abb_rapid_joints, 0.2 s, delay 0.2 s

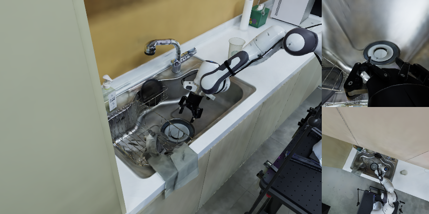R joints -11 56 29 -97 7 155 -86, 656 240 147, 5 44 -90, -99 11 0, 88. Camera 46 1047 1169, 52 -52 -68, -71 -71 0
MoveAbsJ [-11.2,56.1,29.1,-96.9,6.8,155.5,-85.8], vmax, fine, tool0;
g_MoveTo 88.2;

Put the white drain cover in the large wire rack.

MoveAbsJ [-11.4,55.9,30.2,-96.6,8.5,154.6,-88.0], vmax, fine, tool0;
g_MoveTo 87.9;
